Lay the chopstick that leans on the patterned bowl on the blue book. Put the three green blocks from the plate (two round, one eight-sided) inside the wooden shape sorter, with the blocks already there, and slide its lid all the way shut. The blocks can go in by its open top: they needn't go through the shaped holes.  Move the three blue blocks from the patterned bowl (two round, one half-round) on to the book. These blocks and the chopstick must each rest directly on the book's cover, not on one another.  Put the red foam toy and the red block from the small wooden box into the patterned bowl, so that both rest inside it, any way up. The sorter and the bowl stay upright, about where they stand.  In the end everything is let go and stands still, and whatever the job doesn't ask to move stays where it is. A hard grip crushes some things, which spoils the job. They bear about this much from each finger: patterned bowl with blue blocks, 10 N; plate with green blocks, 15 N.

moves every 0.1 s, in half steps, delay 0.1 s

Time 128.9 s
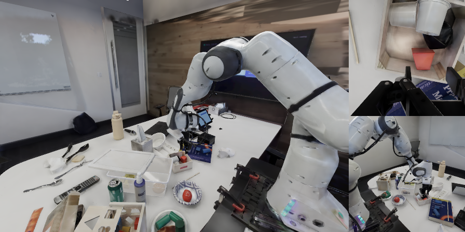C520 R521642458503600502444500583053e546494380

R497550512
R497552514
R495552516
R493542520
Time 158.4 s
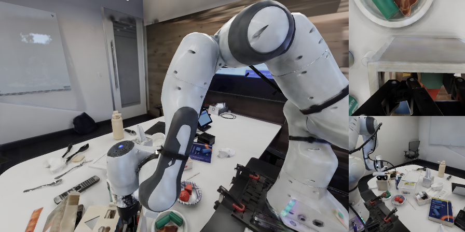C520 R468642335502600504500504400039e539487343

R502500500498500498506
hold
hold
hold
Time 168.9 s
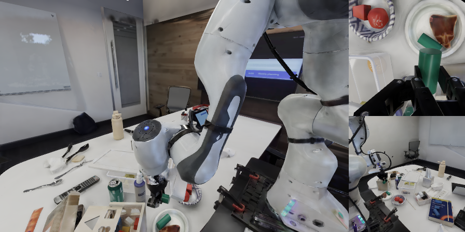C520 R490620350507595529479530407029e558467333

R409494458502472498490
R422502465502478498490
R424512467502480498490
R432518469502482496490
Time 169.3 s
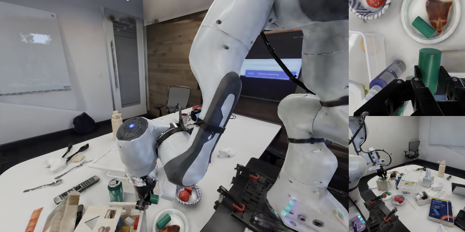C520 R480617346503595530489531405029e556468332

R434520471500482498490
R438520472500484498490
R446520474500488498490
R459518479500490496490
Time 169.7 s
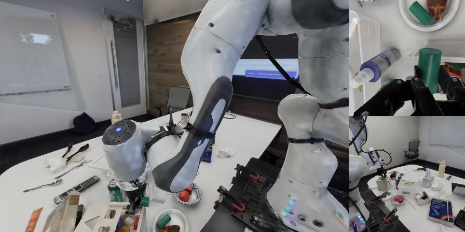C520 R473618344501595531495531405029e553471331

R465516482500492498490
R469516482500494498490
R469514482
R469514482500494500490
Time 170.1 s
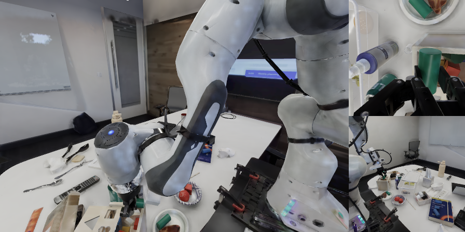C520 R469619343500595532497532405029e551473330

R469514482498494500490
R471514482498494500490
R475514482
R481514483
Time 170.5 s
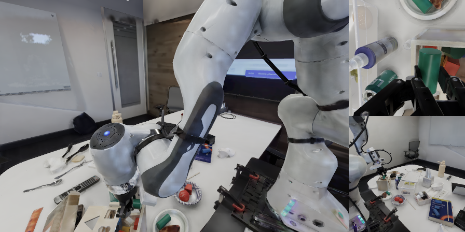C520 R466619342499595532498532405029e550474330

R485514483
R487514485
R487514485
R487514485
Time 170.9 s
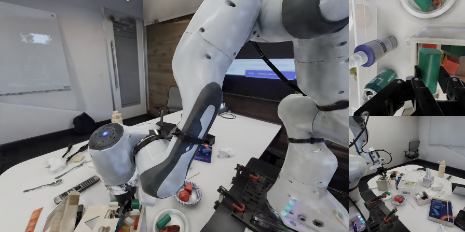C520 R466619342499595532498532405028e550475330

R489512487
R493510489
R496506494
hold
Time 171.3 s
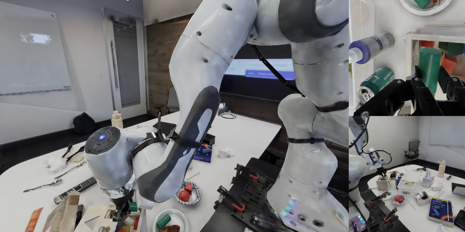C520 R464620340499595532500532405028e548476330

hold
R504496500
R504496500
R504496500
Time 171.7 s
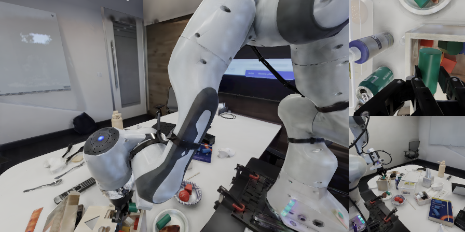C520 R464621340499595531500531405028e548477330

R504496498
R504496498
R504496498
R504496500
R504496500
R494506502502500506490
R486516503501500510490
R486538505501500512490
R487558507501500512490
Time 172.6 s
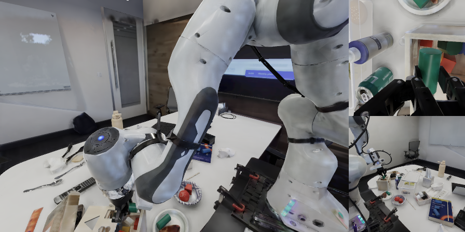C520 R464621340499595531499531405028e548477330

R491574509503500510490
R493578510503500508490
R489568507505498508490
R485556507505498508490
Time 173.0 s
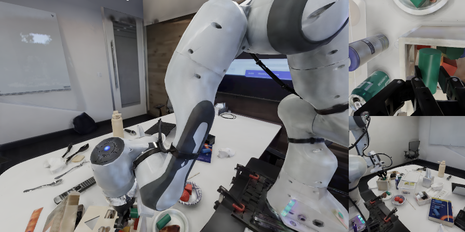C520 R465629340498595530498530405028e545481329

R482544507505498508490
R482536507503498508490
R481528509503498508490
R485526509504498506490
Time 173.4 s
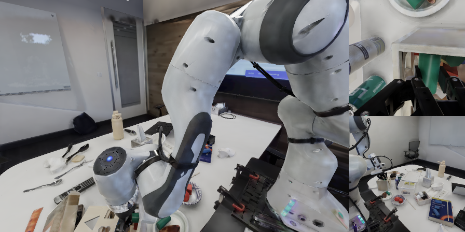C520 R465634340498595530499530405028e542484327

R487526509504498506490
R489528507504498506490
R491530507504498506490
R489526507504498506490
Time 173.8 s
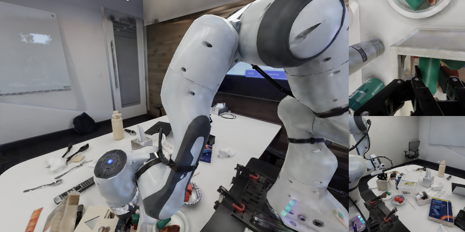C520 R466636341498595530499530405028e541485327

R487522507504500506490
R487518507504500506490
R487516507504500506490
R487514507504498506490
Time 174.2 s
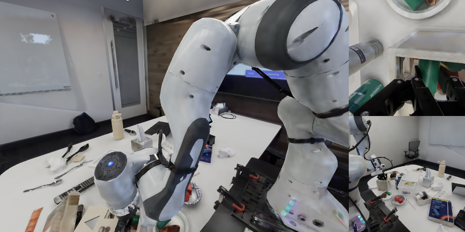C520 R466637341499595530499530405028e541486327

R487514507504498506490
R488512505504498506490
R490510503
R494504502
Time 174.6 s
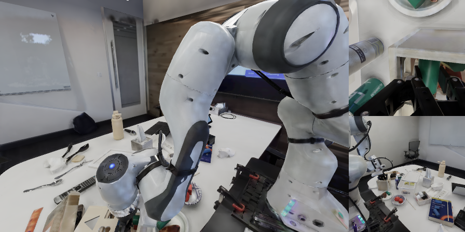C520 R465639341497595531499531405028e540487327

R496500500
hold
R500496500
hold
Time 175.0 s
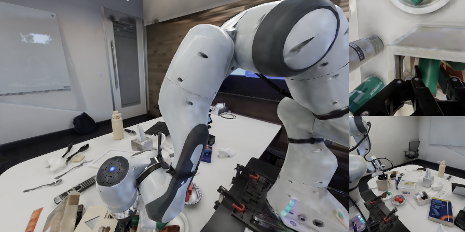C520 R464640341495595532499532405028e540488326

hold
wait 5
R502498500500500500514
R502498500500500500506
R502498500500500500506
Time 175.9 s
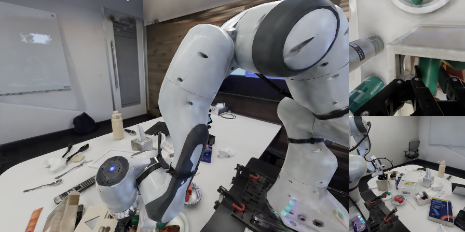C520 R464640341495595532499532405036e540488326

hold
hold
hold
hold
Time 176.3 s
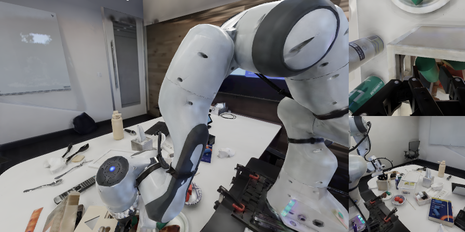C520 R464640341495595532499532405034e540488326

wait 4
R512478499498500498500
R520458497498500494500
R520432497
R518412495
R518398497498492494507
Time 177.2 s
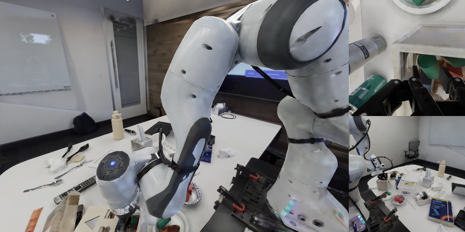C520 R464633342495595532498532405034e543483327

R520392497498484494507
R549424509498472494500
R577456523499464492500
R582484528499466492500
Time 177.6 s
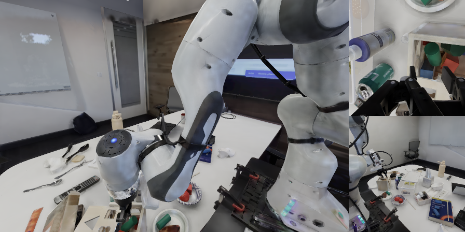C520 R466621342493594532505532406041e549475329

R588504532497466492500
R590512532497466492500
R592514532497464492500
R571510523496472494500
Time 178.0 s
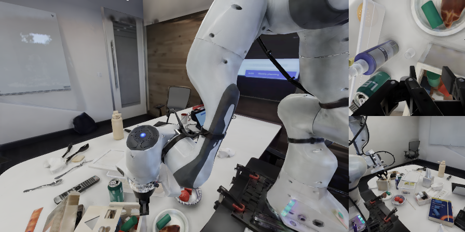C520 R480622347491595530524532408041e554470332

R563520520499470492500
R557534520499466492500
R551542521501464492500
R539554519501466492500
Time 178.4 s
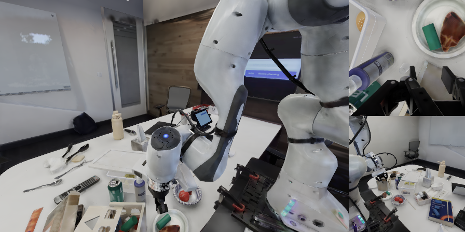C520 R490625349491595529536530412041e555469333

R523562516501470492500
R507564511502472494500
R499560510502476494500
R493554510504480496500
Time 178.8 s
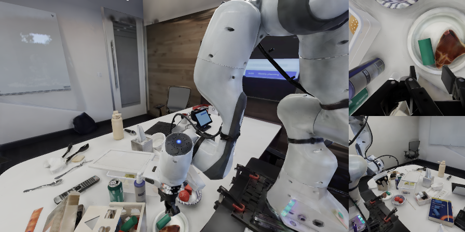C520 R497633351490596526550528418041e552472332

R483540511504486498500
R481532511504488498500
R479530509502488498500
R483528509502488498500
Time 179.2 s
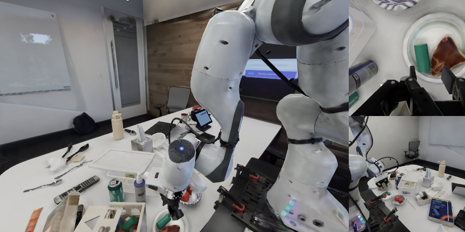C520 R498636351491596527554527420041e549475329

R485530509502488496500
R485532511502490496500
R483530511502490496500
R481526509502492498500
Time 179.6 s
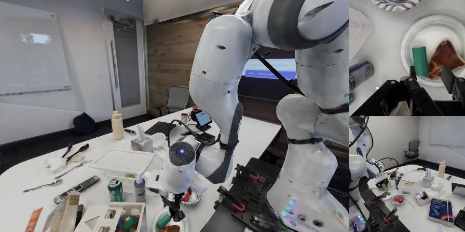C520 R500638351492596527556527422041e548477329

R480522507502492500500
R478518507500494500500
R478516507e484518501
R477514509
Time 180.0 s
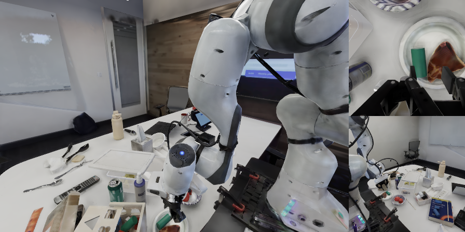C520 R500640351492596526558526423041e547478328

R477514509
R482514507
R488512505
R494508502
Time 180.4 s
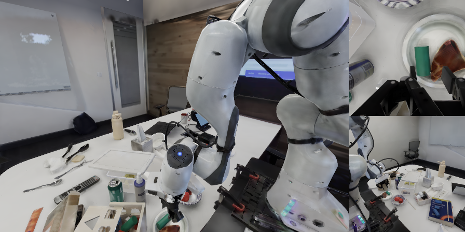C520 R498641352491596527559527424041e546479328

R498504500
hold
R500498496
R502496496
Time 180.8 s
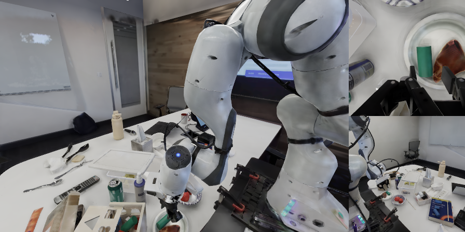C520 R497642352491596527559527424041e545480328

R502496496
R502496498
R502496500
R502496500
R502496500
R502496500
R510502503498496494500
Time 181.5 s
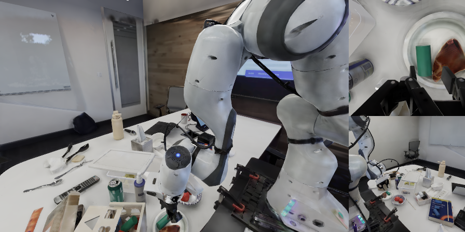C520 R497642352491596527559527424041e545481330

R520508505495492488500
R517524515491486479493
R512536527488480473493
R502546534488478473500
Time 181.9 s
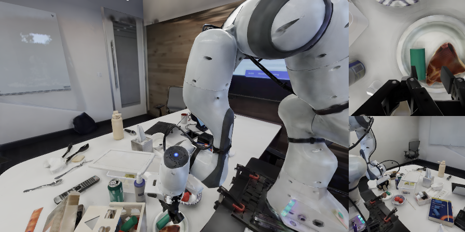C520 R499645352496597523564520426036e544481336

R496550534490480475500
R496552524493486482500
R493556512497490488500
R492554503499494492500
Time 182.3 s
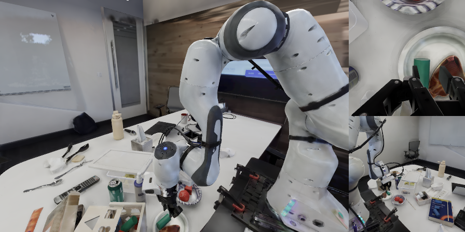C520 R499649357504599516572508431034e542484351

R490550501502496494500
R490542501
R494538504
R496536506
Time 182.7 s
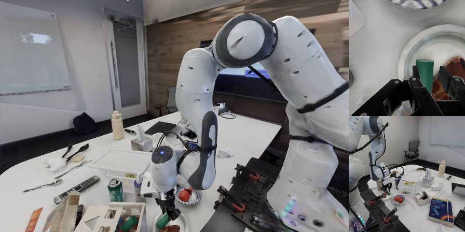C520 R498654357505599515573506432034e539488353

R498536506502498498500
R498536506
R498530506
R498524506
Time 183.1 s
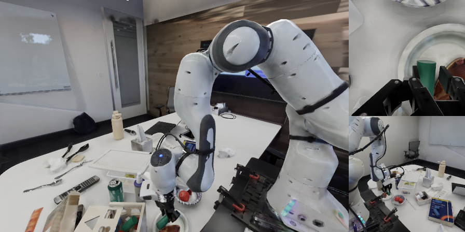C520 R498657357506599515573506432034e537491353

R498520506
R498516506
R500514506
R500510504
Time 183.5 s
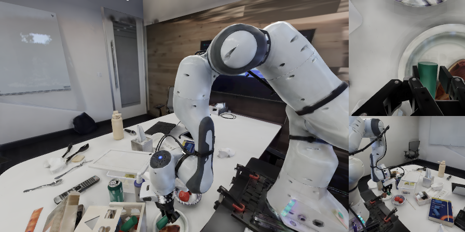C520 R498658358507599515573506432034e537492353

R498506500
hold
hold
hold
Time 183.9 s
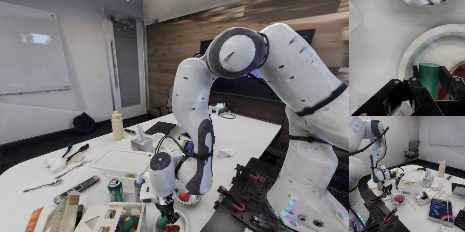C520 R497660358506599516574506433034e536493352

hold
R502498502
hold
hold
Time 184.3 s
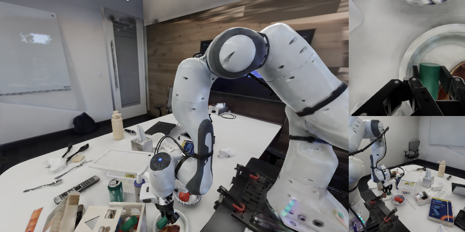C520 R497660358506598516574506433034e536493352

hold
hold
hold
R502498500500500500466
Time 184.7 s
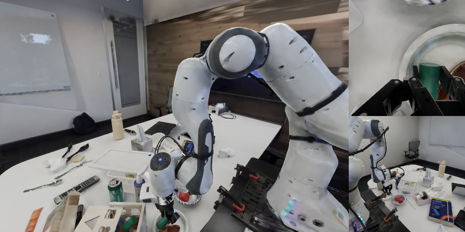C520 R497660358506598516574507433034e536493352

R502498500500500500466
R502498500500500500470
R502498500500500500472
R502498500500500500472
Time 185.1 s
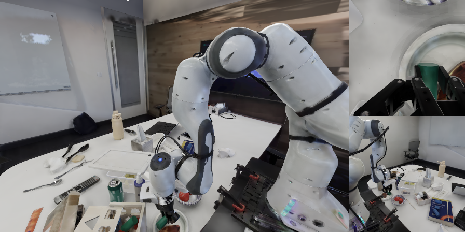C520 R497660358506598516574507433028e536493352

R502498500500500500472
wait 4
R508478495500500498490
R517460491500500496490
R515426489498504494490
R511398487498510494490
R507362488495522490490
R507340490493534487490
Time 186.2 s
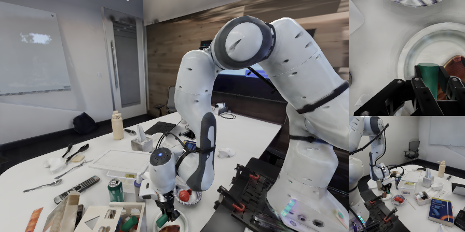C520 R497652356507599515572506430028e540487354

R505332484489540487490
R503334478487544487490
R496356464485546487490
R489376451483546487490
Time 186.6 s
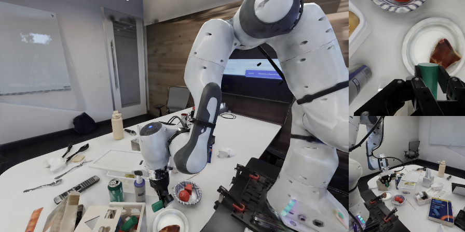C520 R494630355512599509554501416028e553473358

R476408436481546489490
R463432427481546491490
R466458440483534491490
R458480433484534493490
